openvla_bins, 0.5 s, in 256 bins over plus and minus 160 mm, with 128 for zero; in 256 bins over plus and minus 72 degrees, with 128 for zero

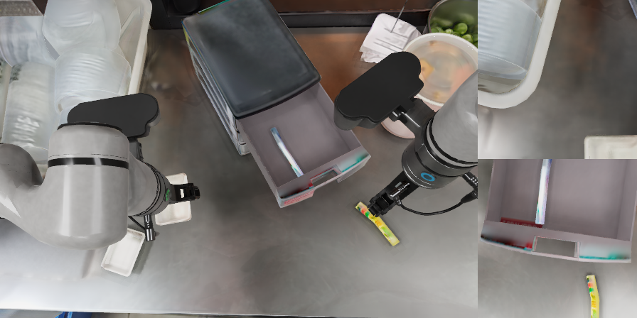R 210 56 543, 6 36 93, 80 -58 17, 36. L -107 62 611, 2 15 99, 98 -18 1, 55. Camera 713, -5 -36 -93

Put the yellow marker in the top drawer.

169 177 184 128 127 124 149 128 128 128 128 128 128 178
